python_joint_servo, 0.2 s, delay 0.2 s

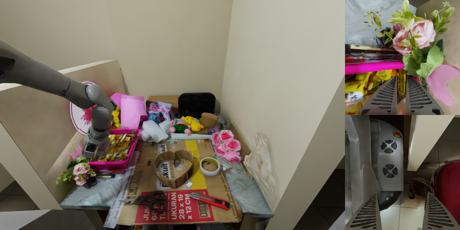R joints -165 1 8 -142 1 -42 7, -201 -270 -166, 34 0 -94, 0 -100 0, 119. L joints -35 38 154 -91 27 -31 -53, 286 440 66, 18 48 -86, -10 88 47, 19. Base. Camera -249 22 567, 89 1 -46, -2 -100 -5
right.servo_j([-2.872, 0.015, 0.137, -2.485, 0.016, -0.733, 0.131])
right.gripper.move(0.119)
left.servo_j([-0.620, 0.666, 2.688, -1.595, 0.474, -0.539, -0.932])
left.gripper.move(0.019)
base.move(0.000, 0.000, 0.000)

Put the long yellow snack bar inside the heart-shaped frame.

left.servo_j([-0.670, 0.765, 2.695, -1.560, 0.535, -0.642, -0.762])
